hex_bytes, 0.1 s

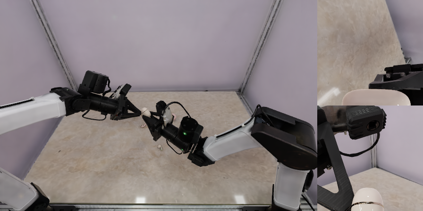R -51 446 439, -77 -13 63, 63 4 78, 23. L -91 432 442, 85 50 16, 53 -78 -34, 7. Camera 674, -1 67 75, 100 2 0

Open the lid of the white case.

800800800800800800FFF8118058097FE805807EEB
